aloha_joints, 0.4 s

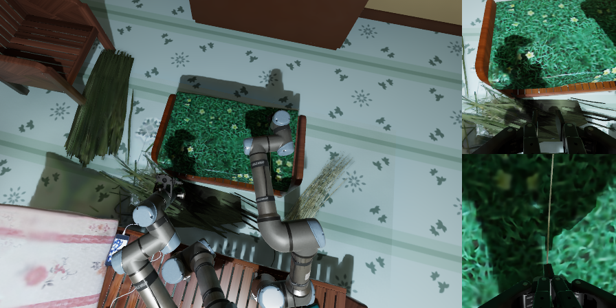R joints -69 -130 -51 -90 90 10, 761 -88 429, 0 0 -100, 19 -98 0, 1. L joints -44 -52 -111 -86 70 42, 370 301 625, 48 1 -88, 0 -100 -1, 28. Camera 238 12 1696, 30 8 -95, 24 -97 0
[-0.768, -0.912, -1.936, -1.496, 1.228, 0.735, 0.32, -1.202, -2.266, -0.883, -1.568, 1.572, 0.178, 0.02]

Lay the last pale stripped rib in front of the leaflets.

[-0.768, -0.912, -1.936, -1.496, 1.228, 0.735, 0.33, -1.174, -2.218, -0.953, -1.528, 1.557, 0.127, 0.00]
